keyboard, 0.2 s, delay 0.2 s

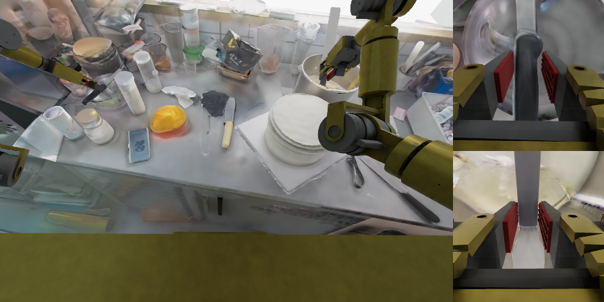R 402 472 655, 6 89 46, -99 0 13, 21. L -520 550 651, 19 85 49, 93 1 -37, 29. Base. Head 0 57. Camera 657, 2 84 54, 100 -3 0

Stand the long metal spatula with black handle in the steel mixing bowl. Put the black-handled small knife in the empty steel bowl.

R> d1 f12 s4 k1 x21 L> f1 z18
